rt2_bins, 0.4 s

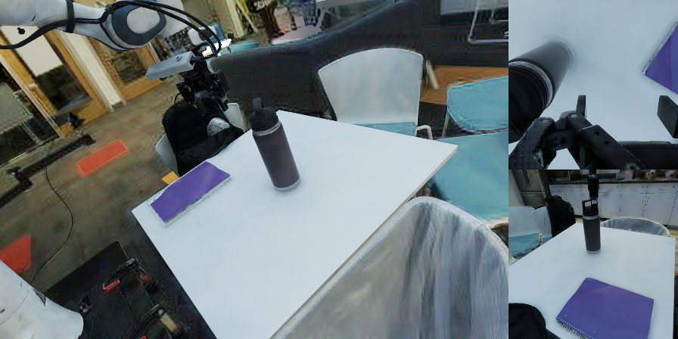R 604 117 284, 2 -2 -100, -46 89 -2, 71. Camera 275 -646 563, 37 77 -52, 73 -59 -34

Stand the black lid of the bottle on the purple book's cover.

0 146 101 140 128 128 144 49
